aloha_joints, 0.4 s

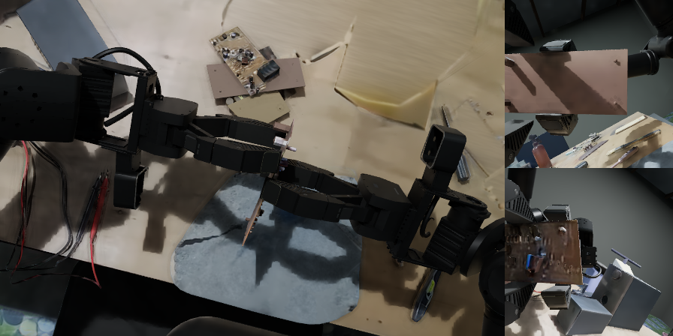R joints 9 -25 -4 -121 -69 71 44, 283 -7 191, 0 100 0, 51 0 -86, 70. L joints -7 32 -12 -111 -96 -62 35, 317 -21 212, 2 -99 14, 51 -11 -85, 90. Camera 153 66 854, 20 -8 -98, 24 -96 13
[-0.120, 0.553, -0.205, -1.936, -1.683, -1.075, 0.603, 0.83, 0.153, -0.434, -0.062, -2.107, -1.213, 1.238, 0.765, 0.65]

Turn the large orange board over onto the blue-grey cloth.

[-0.092, 0.630, -0.154, -1.928, -1.675, -1.079, 0.684, 0.83, 0.153, -0.434, -0.062, -2.107, -1.213, 1.238, 0.765, 0.28]
